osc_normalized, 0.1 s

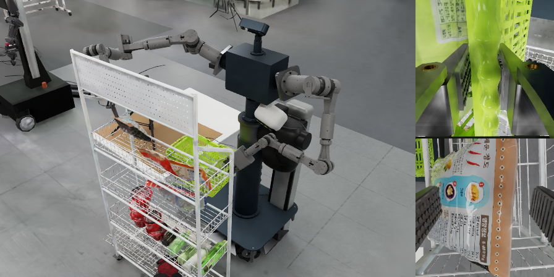R 539 -372 207, 0 34 -94, 100 2 1, 70. L 212 26 -131, 9 -62 -78, -11 77 -62, 18. Camera 1488 1054 1192, -61 -55 -56, -67 74 0

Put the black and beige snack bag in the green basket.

[-0.024, 0.003, -0.088, -0.006, 0.033, -0.007, -0.65, 0.000, 0.000, 0.000, 0.000, 0.000, 0.000, 1.00]
